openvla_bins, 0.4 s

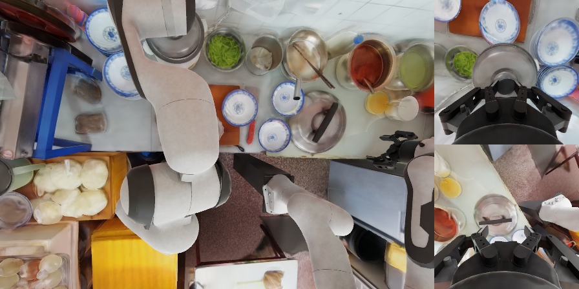R 596 14 716, -14 -9 99, -59 81 -2, 85. L -154 -418 667, -15 -12 98, -98 13 -13, 37. Camera 969, 14 9 -99

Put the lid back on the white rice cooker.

128 128 128 128 128 128 255 129 123 135 128 128 127 0
